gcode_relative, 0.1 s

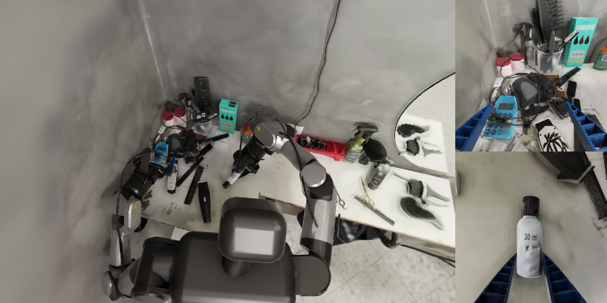R 432 -2 20, -25 39 -89, 54 81 21, 34. L 441 318 117, 93 -25 -27, -25 -97 0, 101. Camera -107 27 1081, 52 2 -85, 7 -100 2

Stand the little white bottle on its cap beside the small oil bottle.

T1 G91 G1 X2.8 Y-2.9 Z5.9 A-2.7 B-2.8 C0.5 S0.0
